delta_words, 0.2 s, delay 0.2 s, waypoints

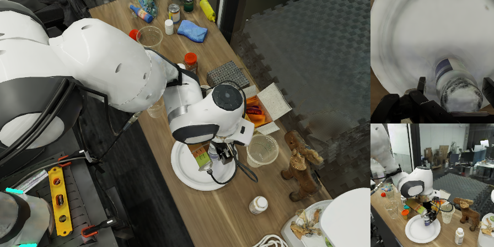R 97 903 325, 0 100 0, -43 0 90, 69. Camera 948, 0 91 42, 100 0 0

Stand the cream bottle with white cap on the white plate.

R left 1 up 49 near 2 tipaway 0 open 12
